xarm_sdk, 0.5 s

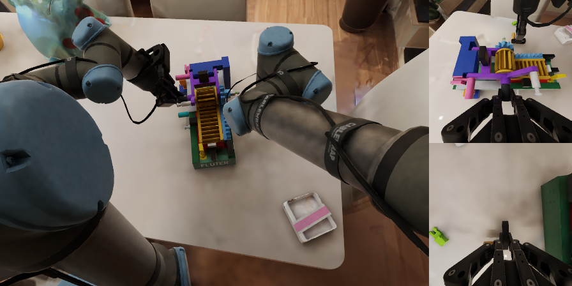R 541 -17 36, -7 -1 -100, -14 99 0, 14. L 547 249 113, 12 -49 -87, -97 -26 1, 22. Camera 84 12 758, 45 15 -88, 16 -98 -8
right.set_servo_cartesian([541.2, -17.4, 35.6, 179.9, -4.2, -171.7])
right.set_gripper_position(140)
left.set_servo_cartesian([547.4, 249.2, 113.3, 179.2, -30.1, -74.8])
left.set_gripper_position(216)

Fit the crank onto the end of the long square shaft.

right.set_servo_cartesian([542.1, -17.0, 53.5, 179.8, -4.0, -171.7])
right.set_gripper_position(0)
left.set_servo_cartesian([547.5, 249.3, 113.3, 179.3, -30.0, -74.8])
left.set_gripper_position(2)
